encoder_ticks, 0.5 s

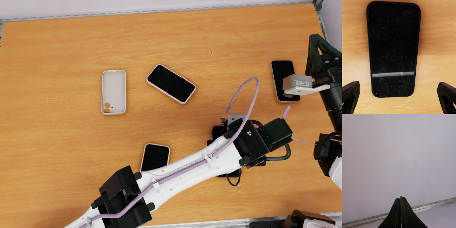R joints -15 71 29 61 -31 -82, 370 -317 334, 92 28 28, -28 -5 96, 0. L joints -68 146 139 -74 -6 -66, 208 -176 69, 15 -9 -98, -5 -100 8, 90. Camera 58 -6 816, 35 -2 -94, -7 -100 -1
1881,2851,2377,2740,1693,1117,0,1273,3708,3625,1204,1981,1299,90

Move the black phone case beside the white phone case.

1881,2851,2377,2740,1693,1117,0,1271,3748,3645,1202,1966,1305,91
